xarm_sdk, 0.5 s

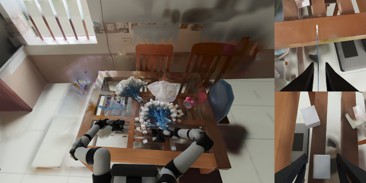R 364 -139 22, -2 64 -77, 100 2 -1, 45. L 443 137 13, -12 -67 -74, -99 17 1, 17. Camera -129 -20 1218, 65 2 -76, 3 -100 -1
right.set_servo_cartesian([364.5, -138.8, 22.1, -179.5, -40.1, 91.1])
right.set_gripper_position(430)
left.set_servo_cartesian([443.5, 137.5, 13.5, 179.1, -42.6, -99.1])
left.set_gripper_position(165)

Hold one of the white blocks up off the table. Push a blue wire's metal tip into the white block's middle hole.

right.set_servo_cartesian([363.8, -142.1, 20.1, -179.1, -39.7, 90.6])
right.set_gripper_position(436)
left.set_servo_cartesian([444.9, 137.5, 10.7, 179.7, -42.5, -99.0])
left.set_gripper_position(180)
